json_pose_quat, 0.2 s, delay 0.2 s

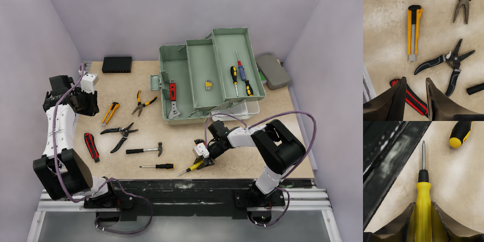R 140 -58 19, -41 78 -48, 88 47 0, 18. L 337 377 184, 61 -17 -77, -27 -96 0, 28. Camera -161 15 972, 48 -1 -88, -1 -100 0
{"right": {"position": [0.140, -0.058, 0.019], "rotation": [0.437, -0.443, -0.736, -0.266], "gripper": 0.018}, "left": {"position": [0.337, 0.377, 0.184], "rotation": [0.044, 0.933, -0.127, 0.334], "gripper": 0.028}}

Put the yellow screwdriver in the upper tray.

{"right": {"position": [0.166, -0.062, 0.114], "rotation": [0.395, -0.525, -0.691, -0.301], "gripper": 0.000}}
